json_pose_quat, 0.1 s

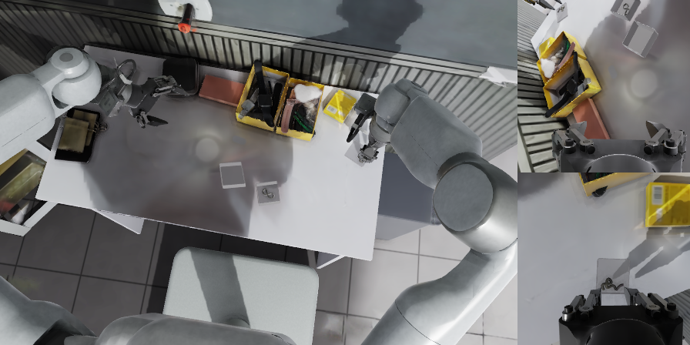R 535 -277 29, 0 0 -100, 92 -38 0, 35. L 538 197 136, 23 -50 -84, -69 53 -50, 88. Camera 143 -63 1113, 27 4 -96, 16 -99 0
{"right": {"position": [0.535, -0.277, 0.029], "rotation": [0.001, 0.831, 0.556, 0.000], "gripper": 0.035}, "left": {"position": [0.538, 0.197, 0.136], "rotation": [0.001, -0.395, 0.873, -0.285], "gripper": 0.088}}

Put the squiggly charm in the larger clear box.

{"right": {"position": [0.535, -0.276, 0.028], "rotation": [0.001, 0.831, 0.556, 0.001]}, "left": {"rotation": [0.001, -0.396, 0.873, -0.285], "gripper": 0.089}}
